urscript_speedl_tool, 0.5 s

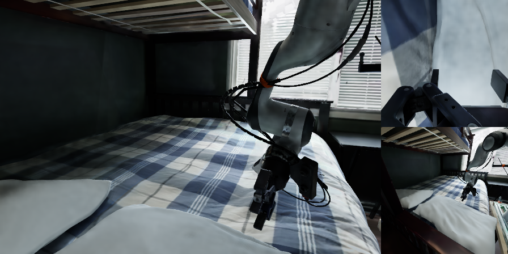R 156 333 504, -50 49 -72, -28 -87 -40, 66. Camera 454, 0 21 98, 100 0 0

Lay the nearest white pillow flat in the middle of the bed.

speedl(in_tool([0.001, -0.018, 0.013, 0.00, 0.00, 0.00]), a=5)
rq_move(63)
